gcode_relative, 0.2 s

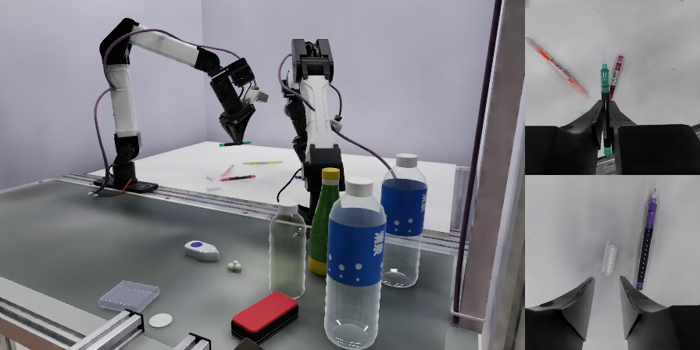R 372 -119 45, 14 -40 -91, -95 -32 0, 32. L 243 59 125, 49 -19 -85, -38 -93 -1, 9. Camera -770 -561 325, 85 45 -26, 47 -88 0

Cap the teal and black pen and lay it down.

T1 G91 G1 X0.0 Y0.0 Z0.0 A0.0 B0.0 C0.0 S32.3
T2 G91 G1 X0.4 Y-0.2 Z-0.2 A0.0 B0.0 C0.0 S0.0
